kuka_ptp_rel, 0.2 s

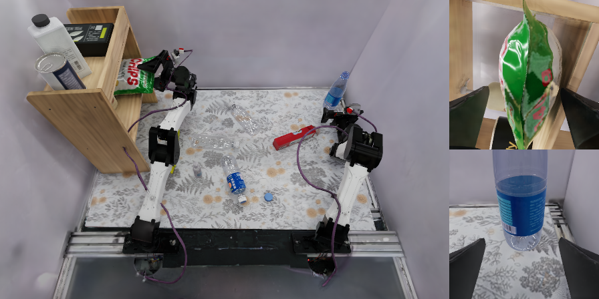R joints -22 144 71 83 -21 4, 577 -469 66, 99 -1 15, -1 -100 0, 89. L joints -13 162 149 45 -80 114, 597 355 267, 35 93 10, 16 4 -99, 91. Camera -167 29 961, 51 1 -86, 0 -100 -1

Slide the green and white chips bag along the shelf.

R: GRIP(89.6)
L: PTP_REL {A1 0.32, A2 -1.37, A3 -1.13, A4 -6.41, A5 0.28, A6 -6.79}
L: GRIP(85.5)
